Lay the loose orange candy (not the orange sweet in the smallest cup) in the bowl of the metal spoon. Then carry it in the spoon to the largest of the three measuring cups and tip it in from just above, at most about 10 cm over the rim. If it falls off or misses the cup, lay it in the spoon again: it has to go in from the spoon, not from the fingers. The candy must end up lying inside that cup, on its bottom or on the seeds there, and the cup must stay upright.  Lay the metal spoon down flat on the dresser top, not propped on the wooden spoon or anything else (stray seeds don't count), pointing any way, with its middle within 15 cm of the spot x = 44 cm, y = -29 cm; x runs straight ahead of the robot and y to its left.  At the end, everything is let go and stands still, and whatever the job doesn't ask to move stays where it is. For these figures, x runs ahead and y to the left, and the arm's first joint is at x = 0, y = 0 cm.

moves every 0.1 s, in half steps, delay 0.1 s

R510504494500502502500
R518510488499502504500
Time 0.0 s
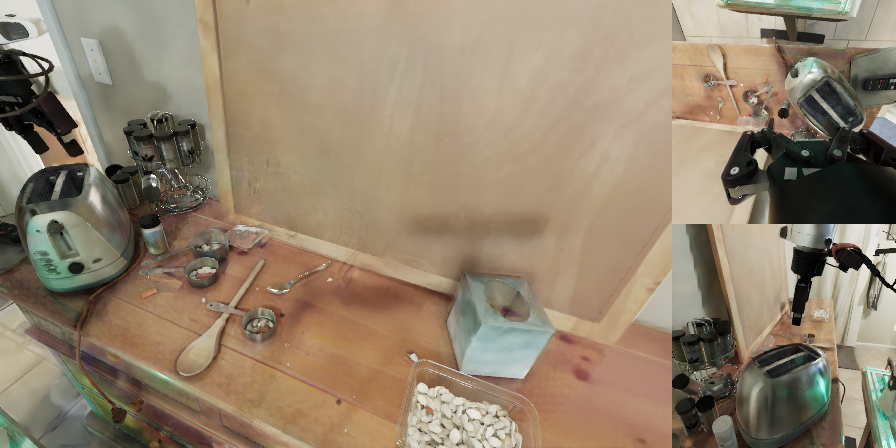C535 R381569390519598508408515536087e346497266

R544524474499506510500
R566536461500510515500
R593562443501514521483
R610582433502518525483
R606608432504520526460
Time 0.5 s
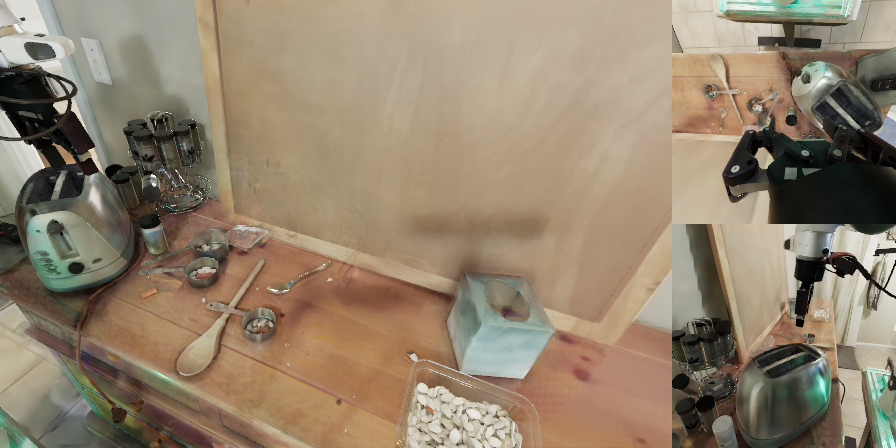C535 R393577382511599504410508543074e347497266

R595628436504522524467
R574646447505524520460
R557656457504524517470
R539652469502522515480
R530642479501518513489
